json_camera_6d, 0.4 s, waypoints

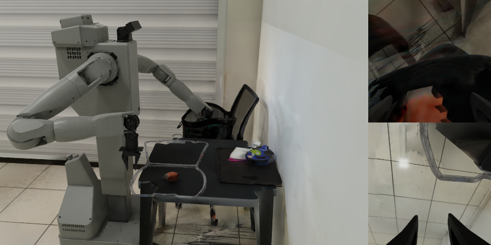R -239 205 1467, -3 99 16, 100 2 4, 33. L 120 138 2273, -20 97 -12, -75 -7 66, 87. Camera 830, 0 -94 -34
{"right": {"position": [-0.239, 0.205, 1.467], "rotation": [-0.039, -0.164, 0.986, 0.999, 0.024, 0.043], "gripper": 0.033}, "left": {"position": [0.120, 0.138, 2.273], "rotation": [-0.636, -0.224, -0.738, -0.745, -0.069, 0.663], "gripper": 0.087}}

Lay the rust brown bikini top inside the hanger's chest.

{"right": {"position": [-0.241, 0.205, 1.468], "rotation": [-0.038, -0.164, 0.986, 0.999, 0.024, 0.043], "gripper": 0.034}, "left": {"position": [0.106, 0.137, 2.290], "rotation": [-0.643, -0.184, -0.743, -0.718, -0.191, 0.669], "gripper": 0.088}}
